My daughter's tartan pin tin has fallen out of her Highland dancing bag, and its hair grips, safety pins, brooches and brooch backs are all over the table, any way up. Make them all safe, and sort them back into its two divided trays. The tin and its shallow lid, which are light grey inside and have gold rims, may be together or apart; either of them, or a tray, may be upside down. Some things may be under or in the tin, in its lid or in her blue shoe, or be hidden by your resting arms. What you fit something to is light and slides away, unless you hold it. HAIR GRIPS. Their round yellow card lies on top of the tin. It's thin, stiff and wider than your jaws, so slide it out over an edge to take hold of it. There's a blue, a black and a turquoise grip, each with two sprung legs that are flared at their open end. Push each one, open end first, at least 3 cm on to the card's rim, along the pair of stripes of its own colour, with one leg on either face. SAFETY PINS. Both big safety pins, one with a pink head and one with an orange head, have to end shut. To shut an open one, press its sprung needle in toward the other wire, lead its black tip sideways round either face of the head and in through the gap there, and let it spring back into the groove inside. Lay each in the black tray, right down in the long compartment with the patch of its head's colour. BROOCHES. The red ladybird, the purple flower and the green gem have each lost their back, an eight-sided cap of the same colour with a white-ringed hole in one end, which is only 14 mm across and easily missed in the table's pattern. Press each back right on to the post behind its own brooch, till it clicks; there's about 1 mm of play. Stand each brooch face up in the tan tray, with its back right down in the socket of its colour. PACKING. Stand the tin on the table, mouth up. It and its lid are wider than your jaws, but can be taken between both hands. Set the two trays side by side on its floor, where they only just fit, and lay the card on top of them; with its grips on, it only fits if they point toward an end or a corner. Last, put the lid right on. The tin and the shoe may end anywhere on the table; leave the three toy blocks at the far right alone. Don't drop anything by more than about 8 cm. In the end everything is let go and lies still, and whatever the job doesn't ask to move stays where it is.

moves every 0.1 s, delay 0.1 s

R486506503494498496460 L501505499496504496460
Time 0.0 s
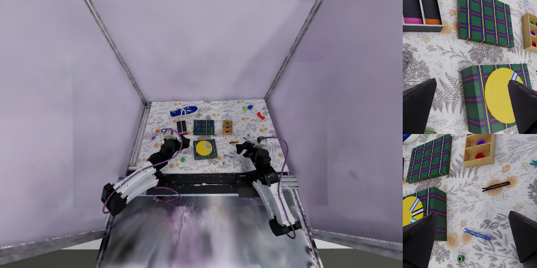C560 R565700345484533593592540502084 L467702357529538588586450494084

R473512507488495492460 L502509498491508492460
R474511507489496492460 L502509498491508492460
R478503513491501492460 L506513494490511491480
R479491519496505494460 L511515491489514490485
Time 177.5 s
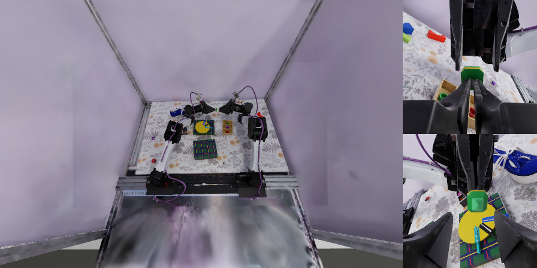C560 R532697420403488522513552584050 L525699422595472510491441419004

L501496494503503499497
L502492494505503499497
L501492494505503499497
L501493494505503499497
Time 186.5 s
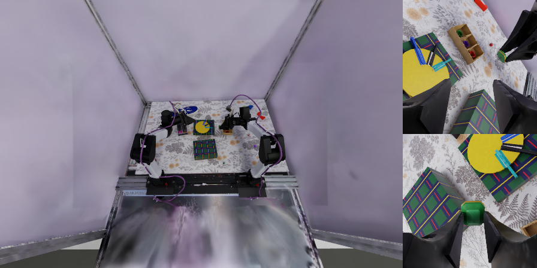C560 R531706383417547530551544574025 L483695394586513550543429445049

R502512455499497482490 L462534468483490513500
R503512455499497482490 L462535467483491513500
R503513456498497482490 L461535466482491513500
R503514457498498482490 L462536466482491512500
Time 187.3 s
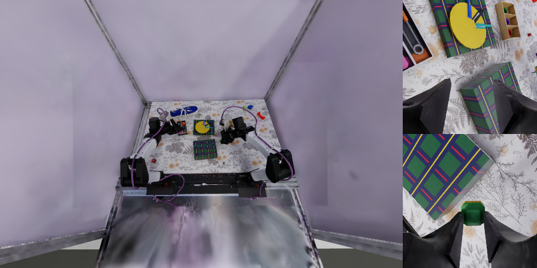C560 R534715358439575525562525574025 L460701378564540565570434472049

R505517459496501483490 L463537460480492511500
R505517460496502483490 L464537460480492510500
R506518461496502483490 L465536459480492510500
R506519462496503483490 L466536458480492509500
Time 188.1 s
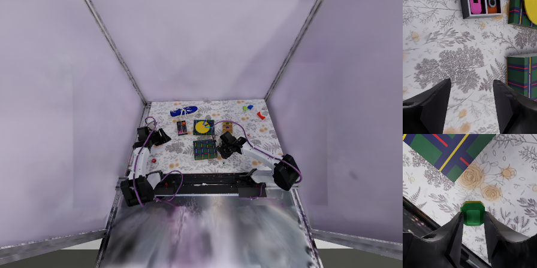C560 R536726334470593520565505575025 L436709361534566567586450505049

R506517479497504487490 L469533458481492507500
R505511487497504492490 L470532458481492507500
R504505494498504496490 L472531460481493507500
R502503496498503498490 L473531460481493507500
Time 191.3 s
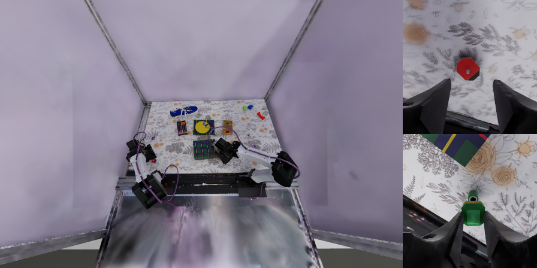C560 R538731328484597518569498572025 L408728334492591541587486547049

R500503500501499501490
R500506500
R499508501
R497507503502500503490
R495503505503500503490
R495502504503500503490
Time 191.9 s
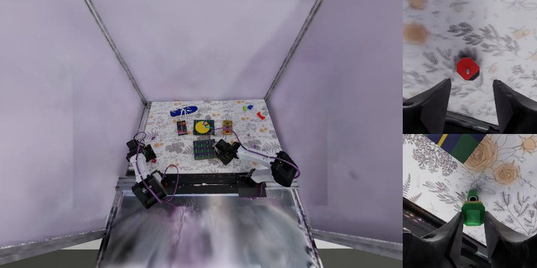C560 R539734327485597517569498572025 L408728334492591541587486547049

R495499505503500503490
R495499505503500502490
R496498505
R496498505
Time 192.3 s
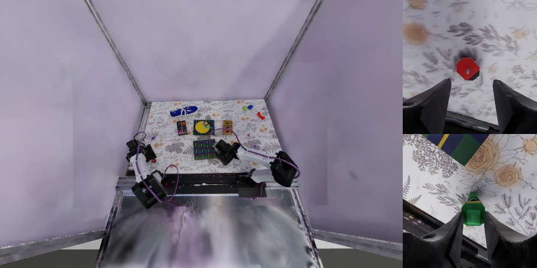C560 R539734327484597518569498573025 L408728334492591541587486547049

R497498504
R497498503
R498498502
R499498501
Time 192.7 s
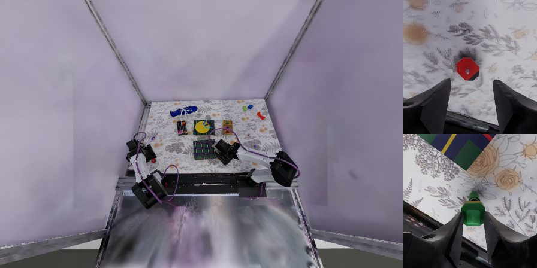C560 R538734327483597519569498573025 L408728334492591541587486547049

hold
hold
hold
hold
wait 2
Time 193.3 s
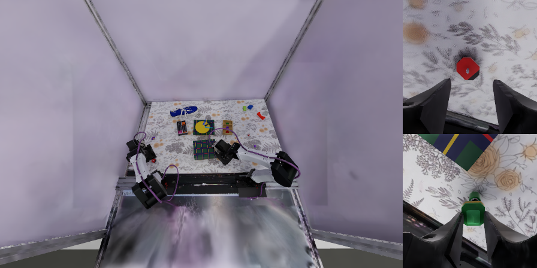C560 R538734327482596519568498573025 L408728334492591541587486547049

hold
R501498501
R501496500500500501490
R501496500
R501497500
R501498499
hold
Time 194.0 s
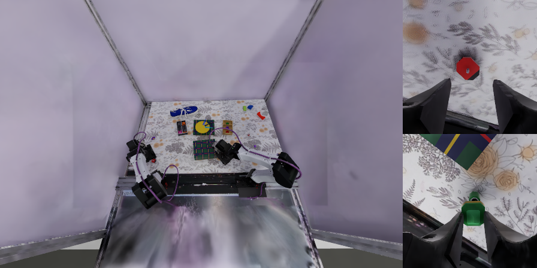C560 R537733328481596521569498573025 L408728334492591541587486547049

hold
hold
hold
hold
hold
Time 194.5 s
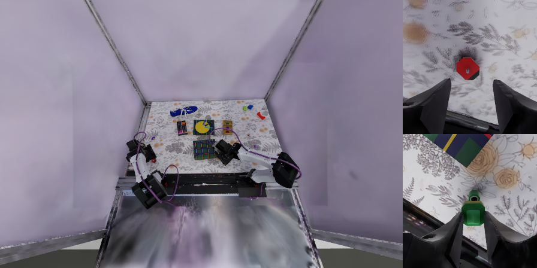C560 R538733327482596520569498573025 L408728334492591541587486547049

hold
R498499501
R498499502
R500501502
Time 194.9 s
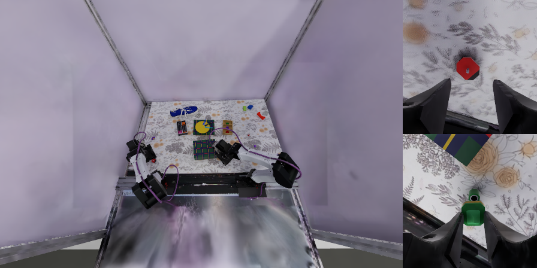C560 R538733327482596520569498573025 L408728334492591541587486547049

R502502502500501500490
R503503501
R503503501
R502503501
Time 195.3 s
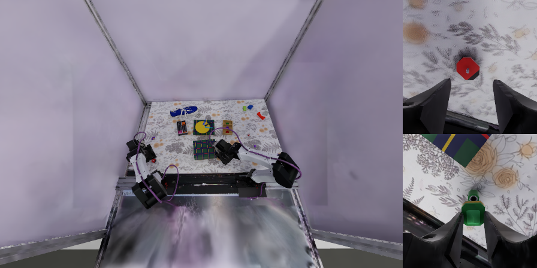C560 R538733328482596520569498572025 L408728334492591541587486547049

R502503500
R502503500
R502503500
R501503500
R501503500
R501503499
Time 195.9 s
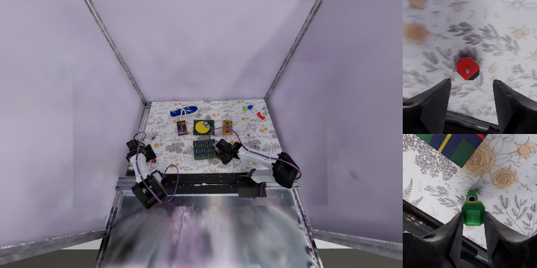C560 R538733328482596520570498572025 L408728334492591541587486547049

R501503499
R502503498
R501502499
hold
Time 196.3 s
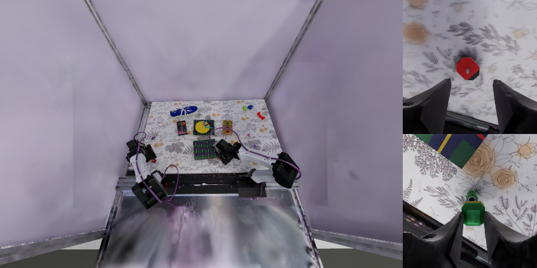C560 R539733328482596520570498572025 L408728334492591541587486547049

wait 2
R500503499499499499490
R499505499499499498490
R499507499498499497490
R498508499498499497490
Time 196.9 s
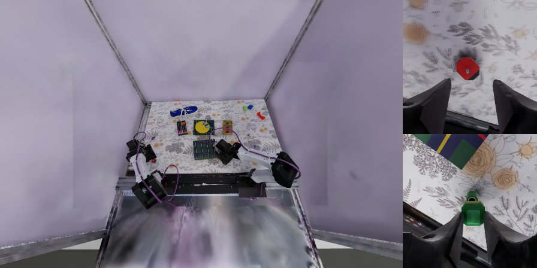C560 R539734328483597519569498572025 L408728334492591541587486547049

R498505500
R498501500
R498499501
R498498501
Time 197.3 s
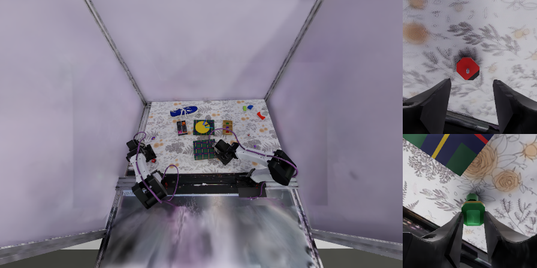C560 R539736327485597517569498572025 L408728334492591541587486547049

R498498500
R498498500
R499498500
R498498500
R498498500
R499498500
R499498501
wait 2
R500500500
R500502500
R501503499
R501504499500500500490
R502506499499500499490
R503507498
R503507498
R503507498
R503507498
R504507498
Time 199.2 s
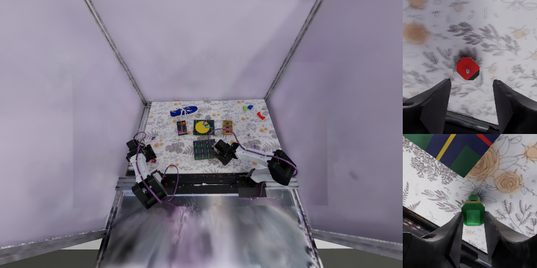C560 R538736327484597518569498573026 L408728334492591541587486547049

R504507497
R504507497
R504506497
R504505498
R504505497
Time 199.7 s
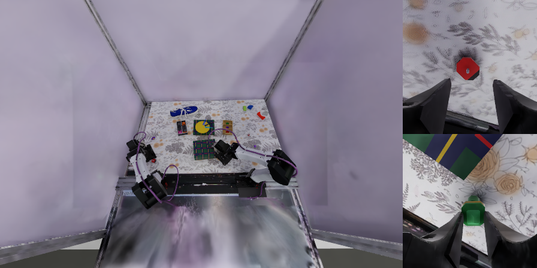C560 R538737328484597518569498573026 L408728334492591541587486547049

R504505497
R504505497
R504505497
R504505497
R504505497
R504505497
R504505497
R504505497
R505505497
R505506496
R505506496498500498490
R506507495498500497490
R506507495498500497490
R506507495498500497490
R506507495498500497490
R506507495498500497490
R506507495498500497490
R506507495498500498490
R506507495498500498490
R506507495498500497490
R506507495498500497490
R506507495498500497490
R506507495497500497490
R506507495497500497490
R506507495498500497490
R503502497499500499490
R500497499500500500490
R500492499
R500487499
R500484500500500501490
R499481501501500502490
R495482505503500504490
R491482510506500506490
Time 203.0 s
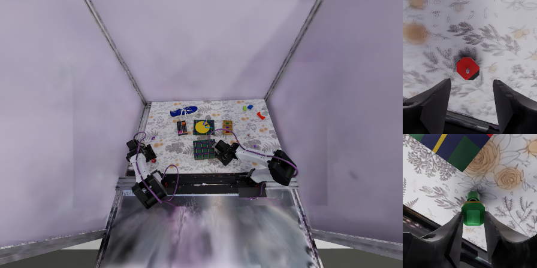C560 R540736326485597517569498573026 L408728334492591541587486547049

R490484512507500506490
R490485511506500506490
R490487510505500505490
R491487509505500505490
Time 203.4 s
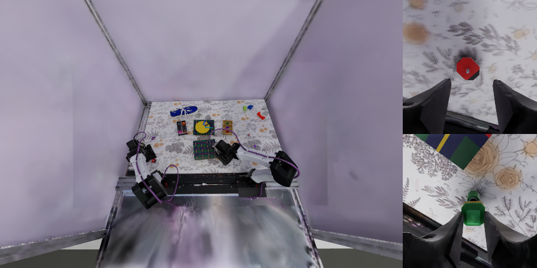C560 R539735327483597518569498573026 L408728334492591541587486547049

R492488508504500504490
R492488508504500504490
R493488508504500504490
R493488507504500504490
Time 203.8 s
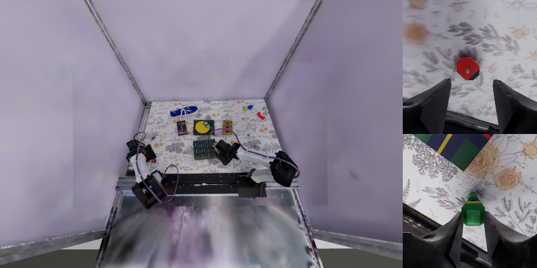C560 R538735327483597519569498573026 L408728334492591541587486547049

R493490507503500503490
R495493505502500502490
R498498503
hold
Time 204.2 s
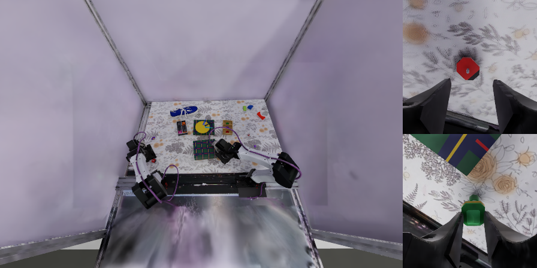C560 R536732329479595522569498573026 L408728334492591541587486547049

R502502500
R502502500
R502502500
R501502499
R501502499
R501502499
R501502499
R501501499
hold
R501503499
R501505500499500498490
R501507500
R500508500498500498490
R500507500
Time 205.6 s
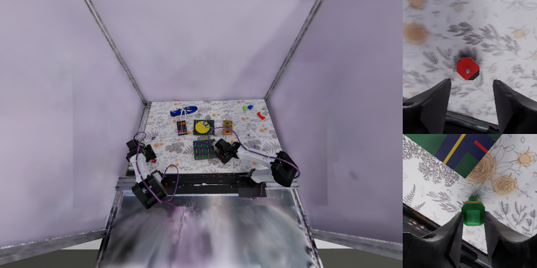C560 R537733329481596521569498573026 L408728334492591541587486547049

R500507500499500499490
R500505500
R500504500
R501503499
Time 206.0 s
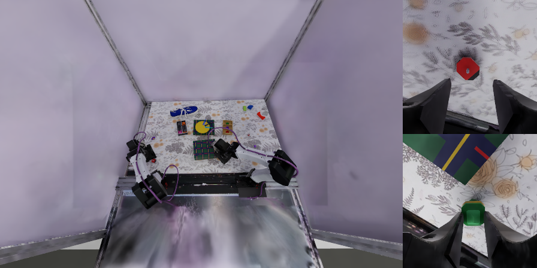C560 R536735330482596520569498573026 L408728334492591541587486547049

R501502499
R501501499
R502502499
R502501499
R502501499
R502502499
R501502498
R501502498
R501501498
hold
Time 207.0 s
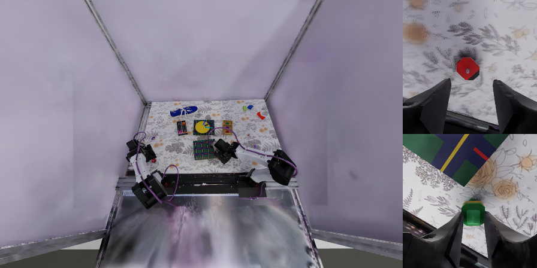C560 R536735330482596520569498573026 L408728334492591541587486547049

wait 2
R501501499
R502503498499500499490
R502504498
R502505498499500499490
R503506497
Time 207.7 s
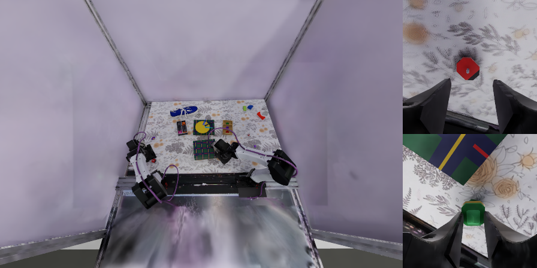C560 R537736329482596520569498573026 L408728334492591541587486547049

R503507496498500498490
R504507497
R504505497498500497490
R504505497498500497490
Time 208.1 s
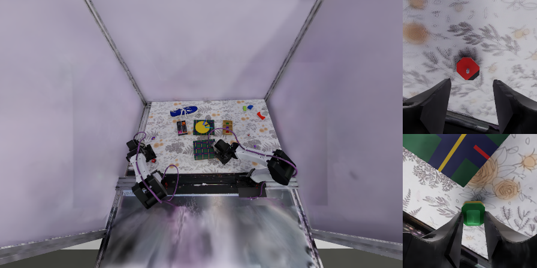C560 R537737329482597519569498573026 L408728334492591541587486547049

R503503497
R503503497
R503503497
R503503498
R503503498
R503502498
R503502498
R503502498
R503502498
R503502498
R501500500500500499490
R498498502501500501490
R498491502
R499483502
R499476501
R498469502
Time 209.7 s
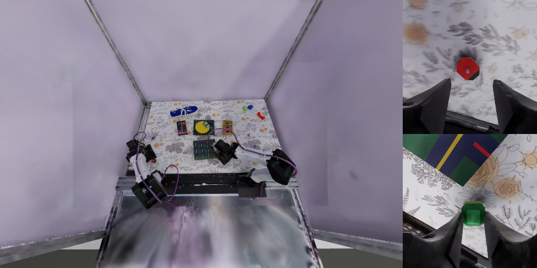C560 R538737328484597518569498573026 L408728334492591541587486547049

R495471504502500502490
R495477505503500503490
R496485503502500502490
R496488503502500502490
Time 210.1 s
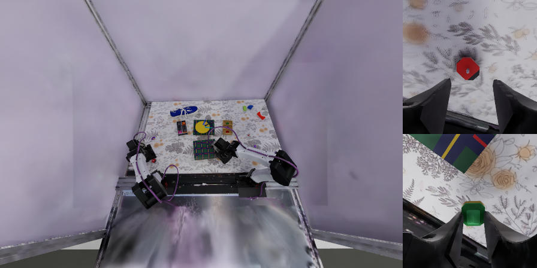C560 R538732328484597518569498573026 L408728334492591541587486547049

R495488504503500503490
R494488505503500503490
R494488506503500503490
R495491505503500503490
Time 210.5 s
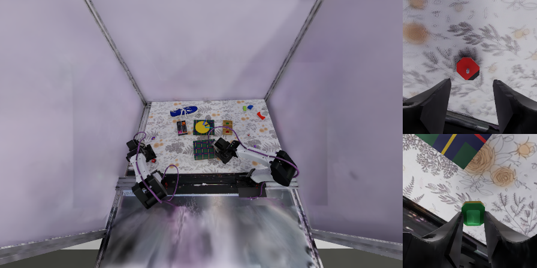C560 R538731328484597518569498573026 L408728334492591541587486547049

R498496503
hold
hold
R500502499
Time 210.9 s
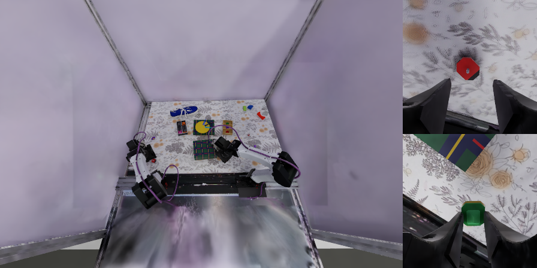C560 R537729330482596520569498572026 L408728334492591541587486547049

R500502499
R501502499
R501502500
R501502500
R500502499
R500502499
R500502499
R501502500
R504488515500506500490
R508475531500511500490
R510470543500514500490
R508471547501514500490
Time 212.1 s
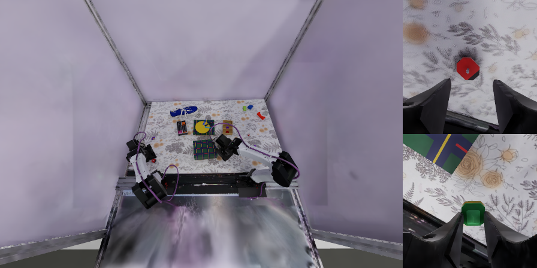C560 R538724337483596523576497565025 L408728334492591541587486547049

R509480539499511499490
R511486536498510499490
R511487539498511499490
R509488540499511500490
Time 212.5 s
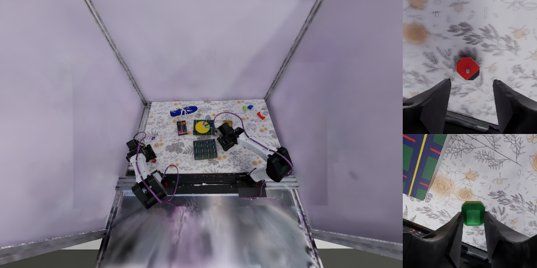C560 R541720349486596526583497556026 L408728334492591541587486547049

R508490541500511500490
R508491541500511501490
R508492541500511501490
R508493543500512501490
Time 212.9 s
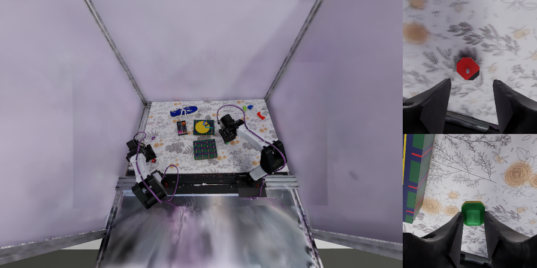C560 R543718362489596528589497545026 L408728334492591541587486547049

R508495544500512501490
R508496543500512500490
R509497543500513500490
R510498544500515501490
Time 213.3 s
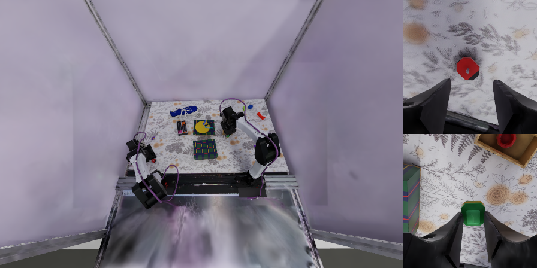C560 R546717376492595529593497536026 L408728334492591541587486547049

R510499542500515501490
R510502543500516501490
R510504542499516501490
R509504541499515501490
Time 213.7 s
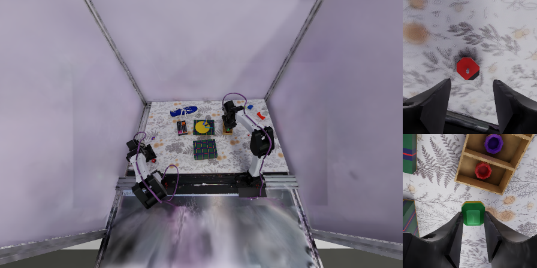C560 R548718391496595531597497522026 L408728334492591541587486547049

R510507541500516501490
R511509539500516501490
R510510536500516501490
R507507526499512501490
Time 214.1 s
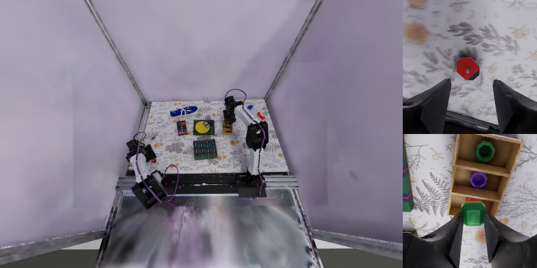C560 R551722405500595532599497510026 L408728334492591541587486547049

R506508520499511501490
R505508515499510501490
R505508515500509501490
R505509515500509501490
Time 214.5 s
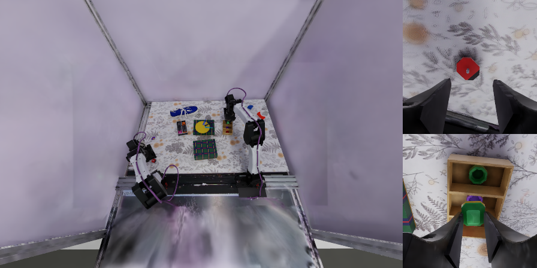C560 R552725409501595532600497504026 L408728334492591541587486547049

R505508513500508501490
R504505513501508501490
R503504512501507501490
R503503512501507501490
